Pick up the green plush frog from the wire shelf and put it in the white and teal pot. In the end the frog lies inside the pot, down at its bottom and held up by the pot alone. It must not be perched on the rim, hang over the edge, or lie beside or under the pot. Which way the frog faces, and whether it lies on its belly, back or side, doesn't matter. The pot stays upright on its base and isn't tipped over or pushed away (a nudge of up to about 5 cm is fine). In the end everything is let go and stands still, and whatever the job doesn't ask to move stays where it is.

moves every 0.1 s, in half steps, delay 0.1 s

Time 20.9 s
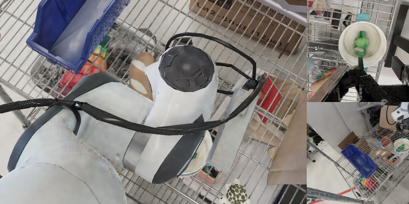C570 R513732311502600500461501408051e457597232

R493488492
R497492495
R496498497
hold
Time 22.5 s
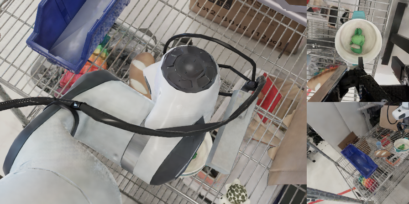C570 R512730310500600499462499407051e456596231

hold
hold
hold
hold
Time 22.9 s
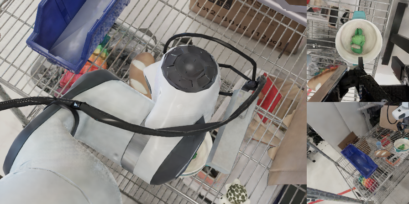C570 R512730310500600499462499407051e456596231

done
